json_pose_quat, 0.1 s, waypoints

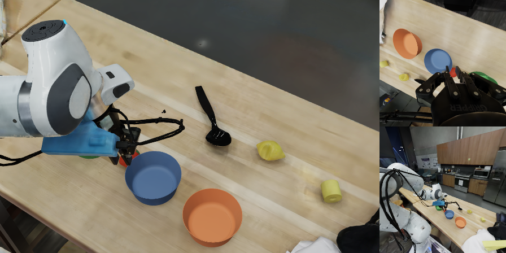R 349 -27 98, 5 -23 -97, -16 96 -24, 27. Camera -100 -360 897, 57 23 -79, 38 -93 0
{"arm": {"position": [0.349, -0.027, 0.098], "rotation": [0.017, -0.085, 0.989, -0.120], "gripper": 0.027}}

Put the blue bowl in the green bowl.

{"arm": {"position": [0.354, -0.018, 0.099], "rotation": [0.008, -0.083, 0.990, -0.111], "gripper": 0.026}}
